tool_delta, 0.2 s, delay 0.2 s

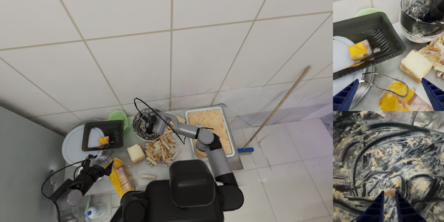R -127 1157 402, -36 90 25, 57 0 82, 20. L -376 1005 156, 25 59 76, 96 -3 -29, 103. Camera 1244, -1 91 42, 100 1 0

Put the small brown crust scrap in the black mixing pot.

R499500532500503500480
